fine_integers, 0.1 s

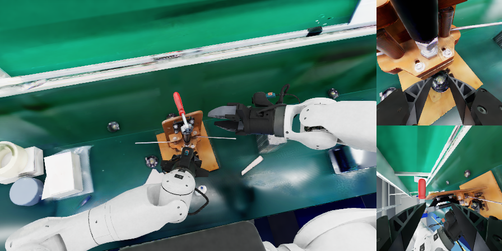R 334 -127 261, 38 84 -40, -15 -37 -92, 55. L 296 -47 57, 53 -23 -81, -41 -91 0, 42. Camera 102 -6 888, 35 -7 -93, -20 -98 0
33402,-12662,26076,-19493,4097,-2823,5544,29567,-4678,5711,28156,-5987,9022,4163

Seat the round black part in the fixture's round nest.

33392,-12653,26079,-19499,4094,-2820,5586,29722,-4684,5198,28145,-5989,9055,3298
